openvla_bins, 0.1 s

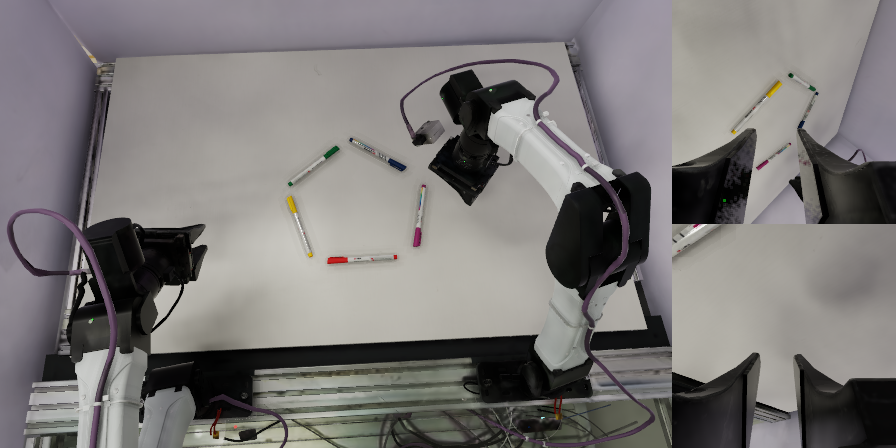R 263 -61 880, 1 38 92, 62 -73 30, 26. L -235 26 758, 1 -40 92, 3 -92 -40, 36. Camera 884, 1 -36 -93

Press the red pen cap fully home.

128 128 128 129 128 127 80 128 128 128 128 128 128 108
